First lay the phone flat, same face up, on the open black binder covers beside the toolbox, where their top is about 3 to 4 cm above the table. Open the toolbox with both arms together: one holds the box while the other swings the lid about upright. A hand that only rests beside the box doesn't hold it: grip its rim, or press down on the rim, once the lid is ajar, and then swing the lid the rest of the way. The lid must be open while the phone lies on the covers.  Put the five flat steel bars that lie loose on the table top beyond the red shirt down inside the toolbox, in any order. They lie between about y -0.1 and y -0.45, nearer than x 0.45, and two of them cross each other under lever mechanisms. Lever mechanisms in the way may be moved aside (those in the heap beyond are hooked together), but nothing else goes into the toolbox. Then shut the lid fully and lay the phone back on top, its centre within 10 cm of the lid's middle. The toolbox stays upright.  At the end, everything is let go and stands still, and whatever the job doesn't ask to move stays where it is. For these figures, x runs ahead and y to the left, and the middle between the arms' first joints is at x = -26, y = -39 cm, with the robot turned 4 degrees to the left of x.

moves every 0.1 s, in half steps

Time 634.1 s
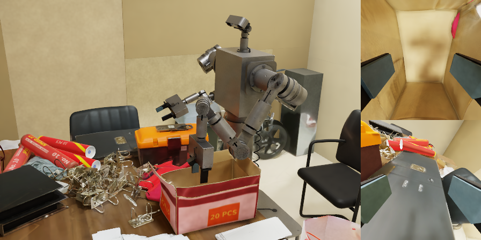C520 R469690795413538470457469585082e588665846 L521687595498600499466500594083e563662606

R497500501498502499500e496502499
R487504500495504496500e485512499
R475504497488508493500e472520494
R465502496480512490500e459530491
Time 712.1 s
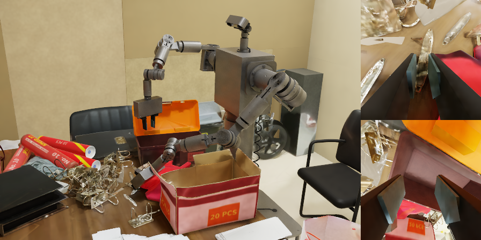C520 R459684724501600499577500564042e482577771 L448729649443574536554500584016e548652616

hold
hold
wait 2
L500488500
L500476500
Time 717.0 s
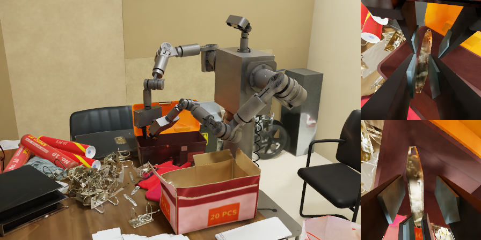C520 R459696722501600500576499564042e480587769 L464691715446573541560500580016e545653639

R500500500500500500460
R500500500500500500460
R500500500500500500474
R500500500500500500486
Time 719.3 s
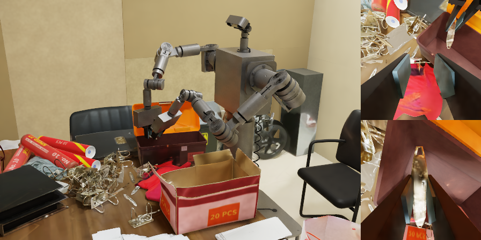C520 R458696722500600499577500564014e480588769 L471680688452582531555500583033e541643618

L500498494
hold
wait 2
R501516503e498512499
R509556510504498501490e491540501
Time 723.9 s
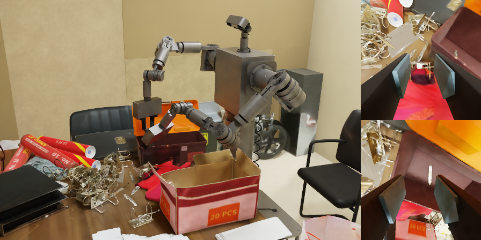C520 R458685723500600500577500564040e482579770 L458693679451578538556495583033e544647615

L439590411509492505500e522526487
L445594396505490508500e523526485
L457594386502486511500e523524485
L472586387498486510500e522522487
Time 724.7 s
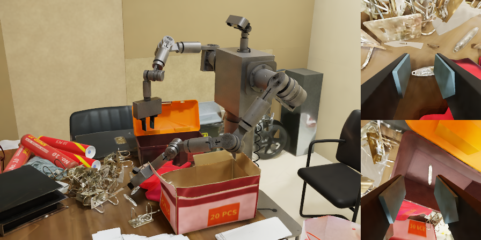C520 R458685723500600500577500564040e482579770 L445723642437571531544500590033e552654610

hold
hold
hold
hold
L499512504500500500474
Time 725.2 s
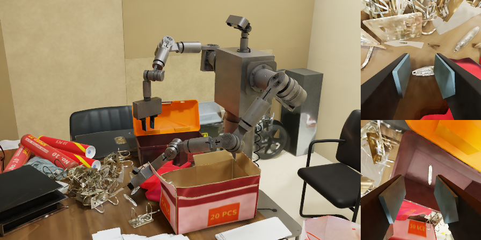C520 R458685723500600500577500564040e482579770 L445724642437571531544500590027e551654611

L495522509500500500474
L495518509500500500488
L497514503
L500516500
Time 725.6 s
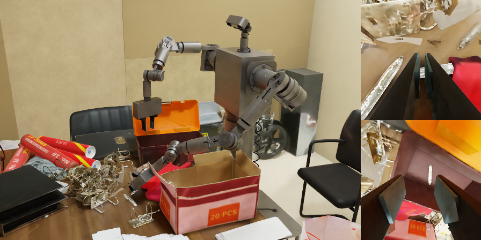C520 R458685723500600500577500564040e482579770 L445728643437571531544500590006e550654614

L500512500
L499510502
L500508500
L500506500
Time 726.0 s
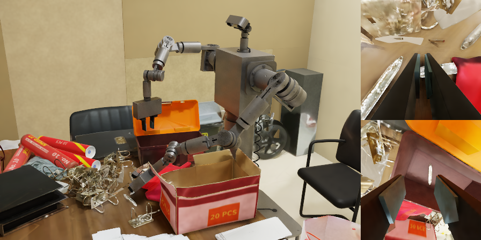C520 R458685723500600500577500564040e482579770 L444729643436571531543500590006e549653616

L505506498498486493500
L508504495495474485500
L510504495493472485500
L510502497495472485500e502514535
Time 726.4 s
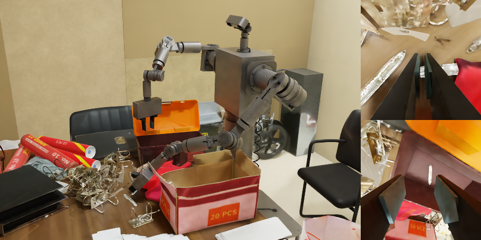C520 R458685723500600500577500564040e482579770 L445729642439577517526500596006e549655619

L510502497497472486500e497506537
L512504496497470484500
L511502493497470486500
L508500495500468489500
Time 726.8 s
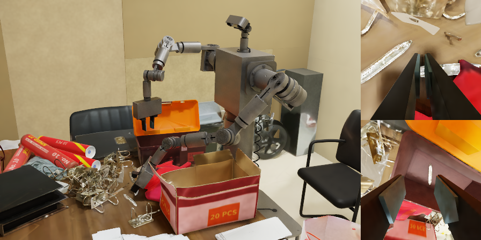C520 R458685723500600500577500564040e482579770 L447729641445584502503500600006e548655626

L510500495502468490500
L513502494501468492500
L510500495501468496500
L513500494501468498500e495494513
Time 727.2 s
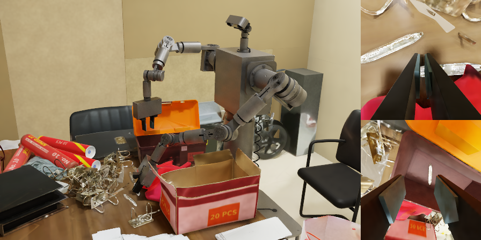C520 R458685723500600500577500564040e482579770 L450730639451586489478499597006e546653632

L515500495499468502500
L514502492497468503500
L517502494496468505500
L517500494495468509500
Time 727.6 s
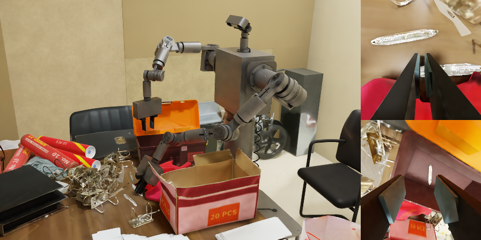C520 R458685723500600500577500564040e482579770 L453729636452584475453500589006e546654635

L515502495497470509500
L517502496495470509500
L508490501496482505500
L504480501
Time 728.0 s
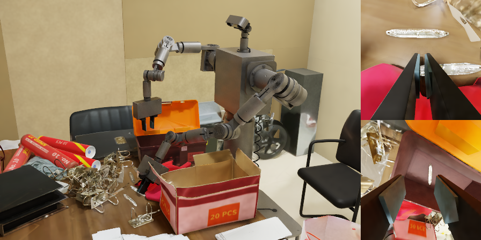C520 R458685723500600500577500564040e482579770 L456728636454581464439500579006e547655639

L500476500500500500528
L500476500500500500528
L497488501504514495514
L497498503508528490500
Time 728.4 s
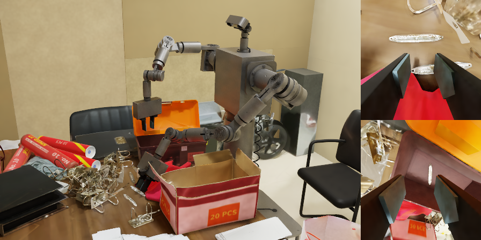C520 R458685723500600500577500564040e482579770 L456725636454582467443501582033e548656637

L498500499507530488500
L496500500507528486500
L496498500507528488500
L496496500503530491500
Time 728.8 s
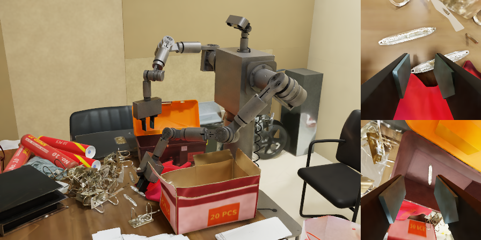C520 R458685723500600500577500564040e482579770 L456726637457589484467501594033e547654629

L497498501501532496500
L497496503500532500500e506500462
L499498502500532500500e505498463
L500500500500534500500
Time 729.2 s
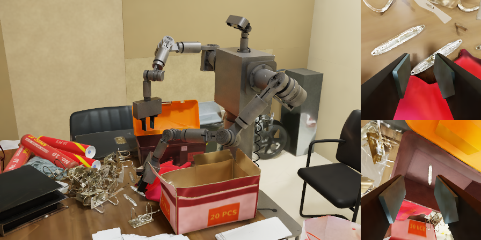C520 R458685723500600500577500564040e482579770 L455725638456590494488501599033e548654623

L499498502501534503500
L499498502500532504500
L499500502499532504500
L499498502500532506500
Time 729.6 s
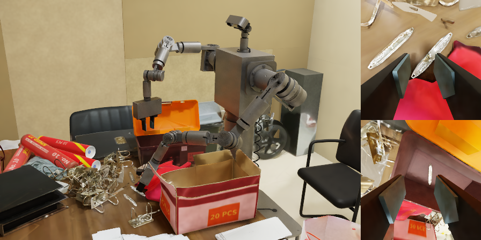C520 R458685723500600500577500564040e482579770 L455725639453588508517500599033e550654616

L502496501502532507500
L504500501500532504500
L502500501500532504500e502498490
L499496502502532505500e499494491
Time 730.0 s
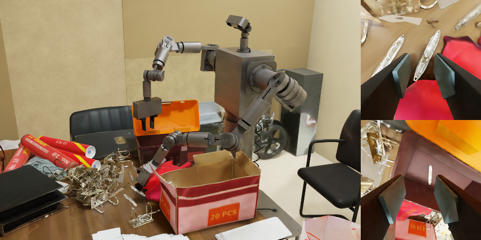C520 R458685723500600500577500564040e482579770 L455724640453586522542500591033e551653611

L500496504505530504500
L501496503502532505500
L500498500501518503500
hold
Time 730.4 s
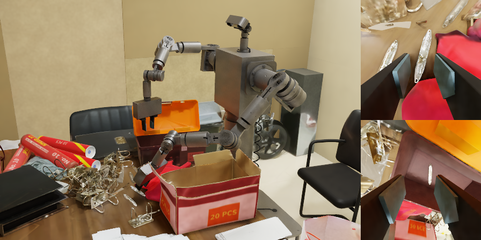C520 R458685723500600500577500564040e482579770 L455724640456584531557500582033e549651610

hold
hold
hold
L499514502e494496504
L494536500e484484515
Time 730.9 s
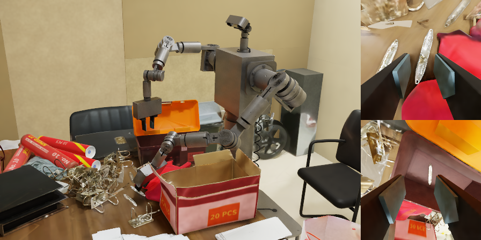C520 R458685723500600500577500564040e482579770 L455726640456584531557499582033e548650610

L493538495e480480518
L495516496e490490509
hold
hold
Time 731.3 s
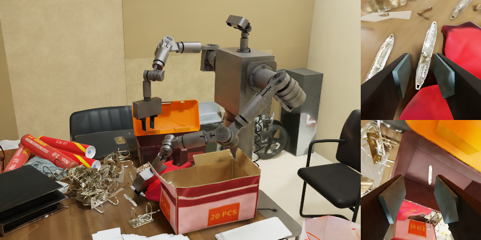C520 R458685723500600500577500564040e482579770 L454730640456584531557499582033e546648613

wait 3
L501500498
L501502498
L500504500
hold
L500502500
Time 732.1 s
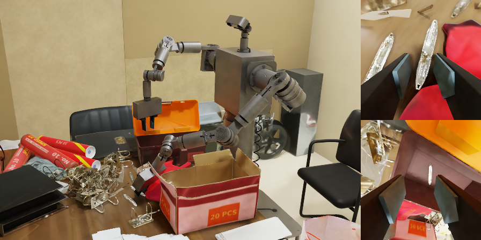C520 R458685723500600500577500564040e482579770 L454730640456584531557500582033e546648613

L501504498
hold
L500502500500500500467
L500500500500500500467
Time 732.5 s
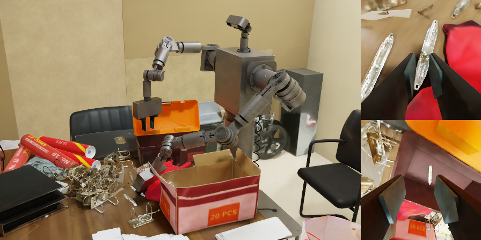C520 R458685723500600500577500564040e482579770 L454730640456584531557499582017e546648613

L503498499500498500482e506510502
L502498501500500500485e505508504
L502502501500500500485
L500500500500500500485
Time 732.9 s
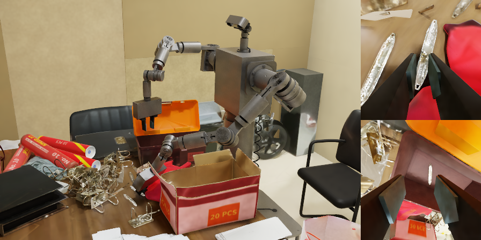C520 R458685723500600500577500564040e482579770 L454730640456584531557500582016e546649613

hold
hold
hold
hold
L500488500
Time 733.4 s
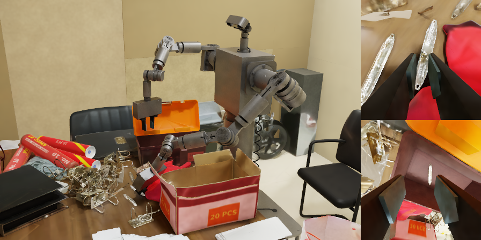C520 R458685723500600500577500564040e482579770 L454730640456584531557500582016e547649613

L500476500
L500472500
L500474500
L501472498
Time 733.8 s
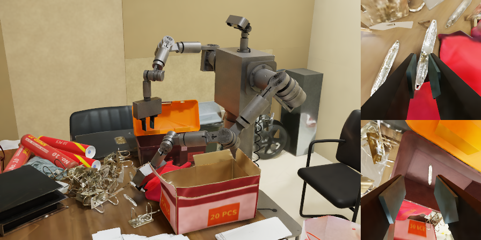C520 R458685723500600500577500564040e482579770 L454724640456584531557500582016e548649610

L501472498
L498480499
L498492499
Le502508505
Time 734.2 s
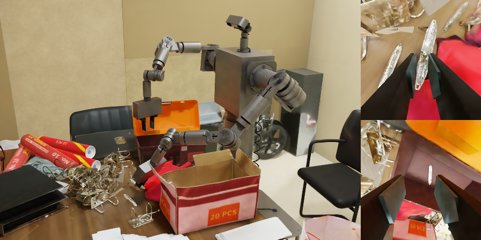C520 R458685723500600500577500564040e482579770 L454721639456584531557500582016e548649608

hold
hold
hold
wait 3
L498492506e501500498
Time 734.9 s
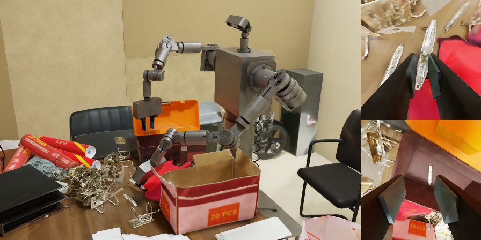C520 R458685723500600500577500564040e482579770 L454721639456584531556500583016e548649609

L495472519501500503490e500496496
L492446540e496492492
L494428555500500504490e492484493
L501414573502500505490e491482490
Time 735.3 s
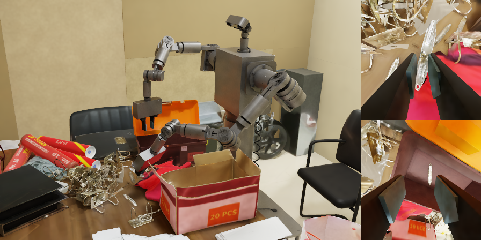C520 R458685723500600500577500564040e482579770 L453708650454583532556500583016e547647608

L515412580503502503490e491478490
L526414584502502505490e492478488
L538422580504500506490e492478488
L547434573e493480491
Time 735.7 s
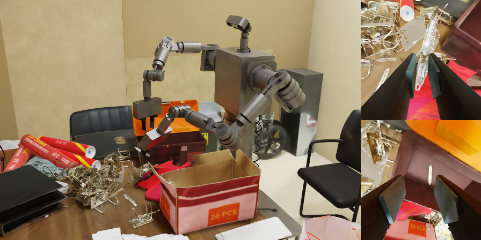C520 R458685723500600500577500564040e482579770 L460690668451580534556499583016e545642606

L546448560502502501490e491482495
L538462546504502500490e495486496
L523480524e497492497
L510492508e499498497
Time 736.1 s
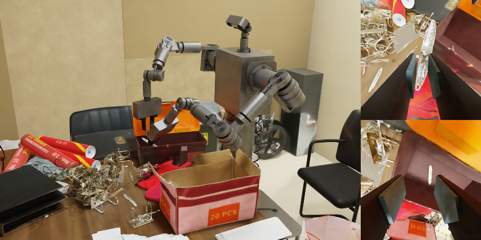C520 R458685723500600500577500564040e482579770 L467684676452580536557498582016e544640605

hold
hold
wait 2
L494506515e499510515
L487524559503500503490e493528553
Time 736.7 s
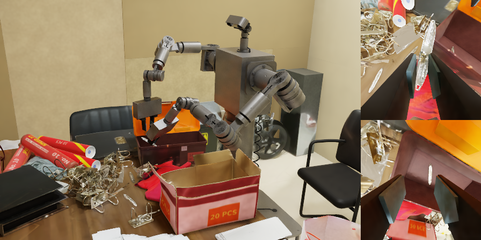C520 R458685723500600500577500564040e482579770 L465684678451579536557498582016e544642609

L481538608506500507490e494546592
L488544643509500505490e497552623
L499534653509502505490e506544628
L506522634507502505490e509530612
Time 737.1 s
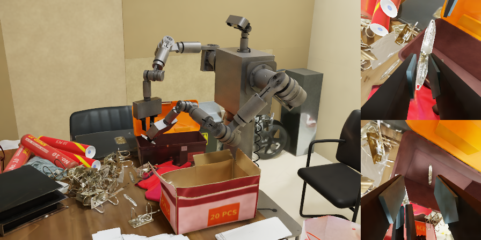C520 R458685723500600500577500564040e482579770 L463692706447575540557497582016e544651631

L508510588506500502490e508514571
L506500536e502502524
L502502507
L500502500
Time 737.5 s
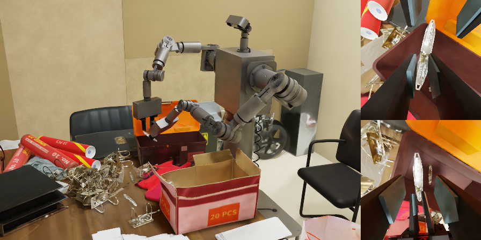C520 R458685723500600500577500564040e482580770 L464693715447574541558496581016e545653639

hold
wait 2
R499522497498496499500e494516498
R499562491498494499500e491546490
R503568493500494500500e492554486
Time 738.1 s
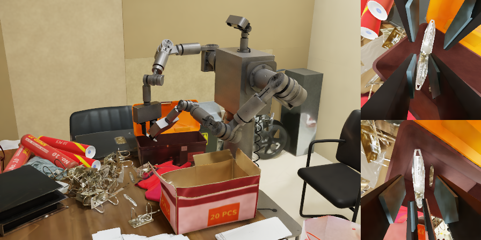C520 R458691722501600499576500565040e481583769 L464693715447574541558496581016e545653639

R507538498e496528494
R502508501
hold
hold
hold
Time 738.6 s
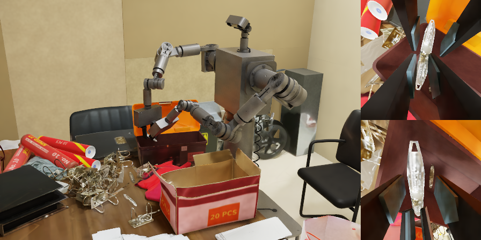C520 R459695722501600500574500567040e480587768 L464693715447574541558496581016e545653639

R500500500500500500460
R500500500500500500460
R500500500500500500476
R500500500500500500487
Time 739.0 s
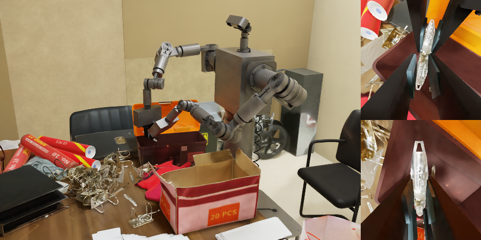C520 R458695721500600499574501567014e480587768 L464693715447574541558496581015e545653639

R500500500500500500487
R500500500500500500487
L500500500500500500519
L500500500500500500519
L500500500500502500511
hold
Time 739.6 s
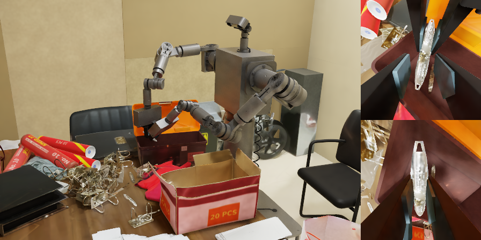C520 R458695721500600499574501567014e480587768 L464693715447574542558496581033e545652639

hold
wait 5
L501494485498498499500e498496489
L508478445495496496500e491486456
L516460406491496490500e482470421
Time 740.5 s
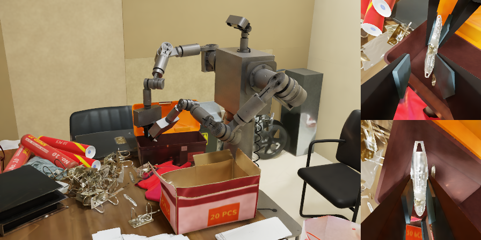C520 R458695721500600499574501567014e480587768 L466691707449577538557497582033e544651633

L524450383486498491500e482456406
L530448392486498493500e489454410
L524466430491498495500e494466442
L508484473e496484475
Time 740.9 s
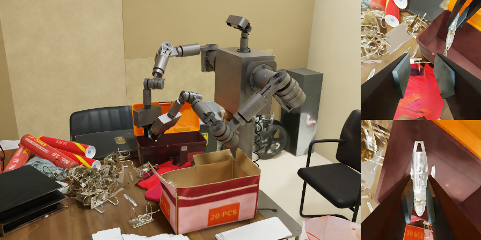C520 R458695721500600499574501567014e480587768 L470682688452582532555500583033e542644618

L500498494
hold
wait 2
R503516503e498512499
R509556510504502501490e489540500
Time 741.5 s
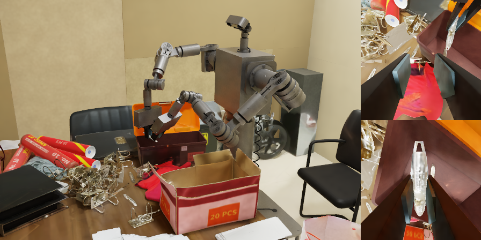C520 R459696722500600499574500567014e480588768 L471682688452582532555500583033e542644618

R523600517506502502490e485574501
R542628518e486592503
R562630512499498497490e489596507
R566606505497498497490e495580507
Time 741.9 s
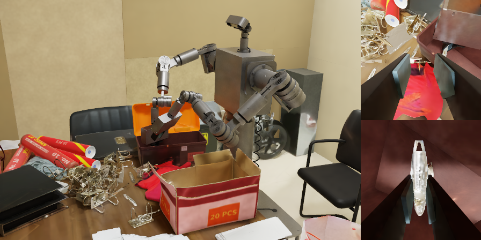C520 R468723724499600501574500567014e478606769 L471682688452582532555500583033e542644618

R548566503498498495490e500552504
R523526502e499522502
R504504501
hold
